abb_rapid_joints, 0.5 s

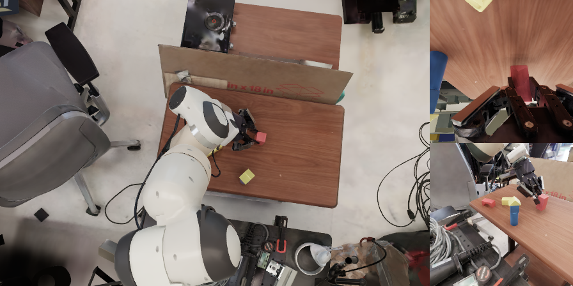R joints 38 50 -26 -102 -28 129 130, 601 13 53, -2 -67 -74, 100 -2 0, 29. Camera 314 94 1239, 20 4 -98, 18 -98 0
MoveAbsJ [37.7,49.6,-25.8,-101.6,-27.6,129.2,130.2], vmax, fine, tool0;
g_MoveTo 28.7;

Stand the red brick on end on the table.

MoveAbsJ [38.0,53.8,-26.2,-98.0,-27.9,127.4,131.7], vmax, fine, tool0;
g_MoveTo 0.3;
